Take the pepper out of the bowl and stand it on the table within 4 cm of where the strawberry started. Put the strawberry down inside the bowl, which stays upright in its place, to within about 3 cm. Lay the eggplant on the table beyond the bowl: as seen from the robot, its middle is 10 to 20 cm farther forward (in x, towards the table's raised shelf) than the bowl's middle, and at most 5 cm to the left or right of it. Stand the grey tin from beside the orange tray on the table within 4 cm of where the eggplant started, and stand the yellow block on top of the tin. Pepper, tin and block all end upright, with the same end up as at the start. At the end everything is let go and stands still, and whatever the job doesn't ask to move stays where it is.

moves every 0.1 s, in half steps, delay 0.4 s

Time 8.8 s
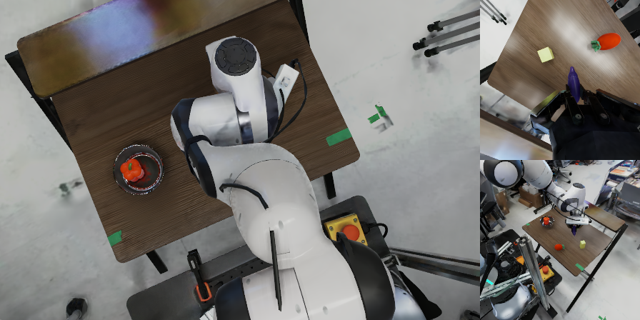C583 R499808318500600500458500409027e521673225

R432504495500512500490
R435504496497512499490
R437506496497512499490
R435506498500512500490
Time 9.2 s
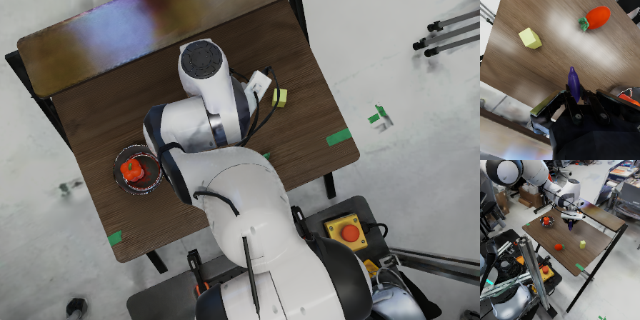C583 R485809317500600500450500413027e515675225

R435508496500512500490
R435508496500512500490
R435510496500512500490
R437512496500512500490
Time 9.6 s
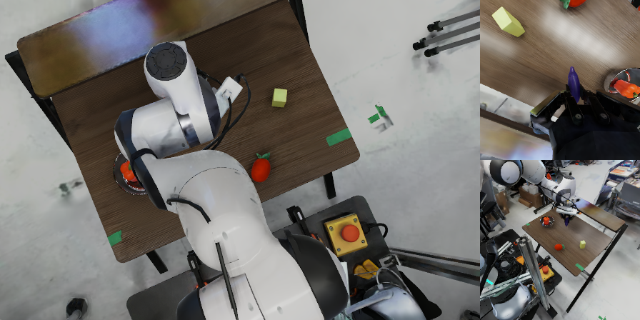C583 R471810316500600500443500418027e509679224

R437514496500512500490
R435516498500512500490
R437520497500512500490
R439524497499512498490
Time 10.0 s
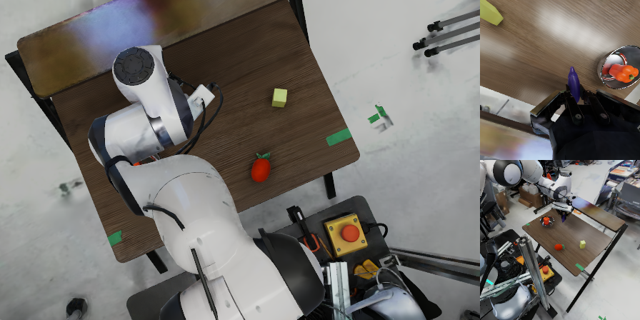C583 R457812314500600500437500423027e503684224

R466514500499506498490
R472518500500506500490
R477520500498508501490
R468528499500508500490
